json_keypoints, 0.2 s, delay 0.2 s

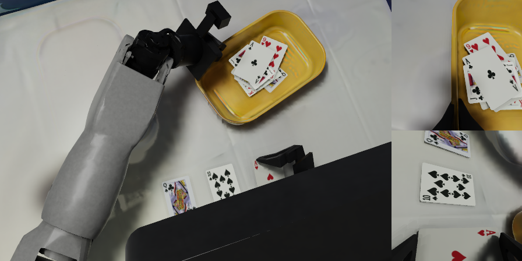R 226 -115 38, 41 66 -63, 88 -8 47, 85. L 509 -115 60, 12 -72 -69, -95 -28 11, 4. Camera 158 54 990, 21 -7 -97, -32 -95 0
{"right": {"points": [177.5, -194.3, 113.5, 180.2, -110.7, 12.7, 272.3, -119.6, 62.4]}, "left": {"points": [494.0, -29.0, 142.8, 497.2, -118.2, 61.6, 520.4, -111.5, 58.8]}}

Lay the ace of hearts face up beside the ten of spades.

{"right": {"points": [179.8, -194.5, 111.4, 179.7, -110.7, 9.4, 276.2, -119.4, 61.5]}, "left": {"points": [494.2, -28.9, 142.7, 486.2, -121.2, 62.7, 532.4, -107.8, 57.3]}}
